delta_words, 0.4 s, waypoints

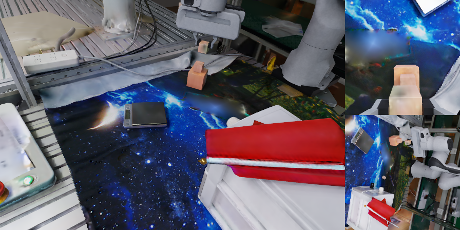R 125 288 688, 0 100 0, -92 0 40, 30. Camera 453, 4 66 75, 100 -6 0

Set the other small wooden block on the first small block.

R left 4 down 1 away 2 ccw 1 close 8
